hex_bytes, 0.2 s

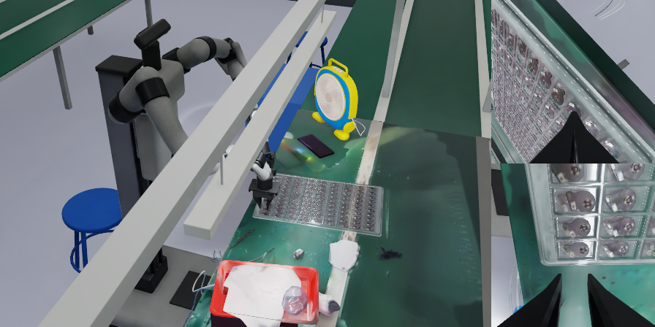R 67 1231 1528, 0 100 0, 97 0 -25, 24. L 91 1250 1737, 22 76 -61, -23 65 73, 0. Camera 1285, 0 56 83, 100 0 0

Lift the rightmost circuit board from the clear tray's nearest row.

8077F5828800800800BA48117ED8057F780B7FAFFF
